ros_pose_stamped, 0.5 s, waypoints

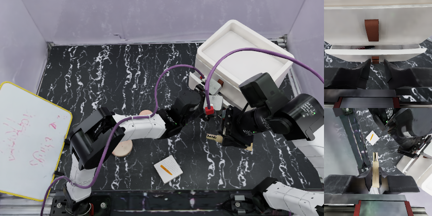R 123 -153 276, 16 59 -79, 97 -25 0, 21. L 336 -158 125, 65 -71 -29, -74 -67 -1, 44. Camera -180 0 950, 51 2 -86, 0 -100 -3
right_pose: {position: {x: 0.1229, y: -0.1531, z: 0.2759}, orientation: {x: -0.749, y: -0.580, z: -0.255, w: 0.195}}
right_gripper: {position: 0.0205}
left_pose: {position: {x: 0.3361, y: -0.1581, z: 0.1248}, orientation: {x: 0.733, y: -0.326, z: 0.547, w: 0.239}}
left_gripper: {position: 0.0438}

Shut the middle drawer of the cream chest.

right_pose: {position: {x: 0.1233, y: -0.1528, z: 0.2754}, orientation: {x: -0.749, y: -0.580, z: -0.253, w: 0.195}}
right_gripper: {position: 0.0000}
left_pose: {position: {x: 0.3545, y: -0.1708, z: 0.1281}, orientation: {x: 0.732, y: -0.326, z: 0.548, w: 0.240}}
left_gripper: {position: 0.0447}
